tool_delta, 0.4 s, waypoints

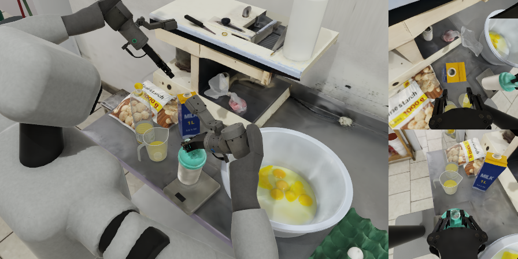R -20 715 648, -50 65 58, 76 0 65, 23. L -90 636 916, 60 80 -4, 27 -24 -93, 46. Camera 932, 0 71 70, 100 0 0

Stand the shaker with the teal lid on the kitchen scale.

R485486506500500499478 L500500500500500500501
